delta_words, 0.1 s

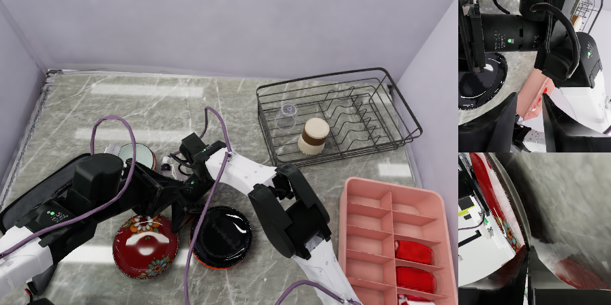R -124 804 244, -67 58 -46, 50 81 30, 4. L -103 636 272, 54 59 60, 39 -81 44, 32. Camera 827, 2 87 49, 100 -2 0

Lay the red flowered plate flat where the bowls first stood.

R up 8 away 5 tipaway 3 cw 1 tipright 1 close 4 L right 0
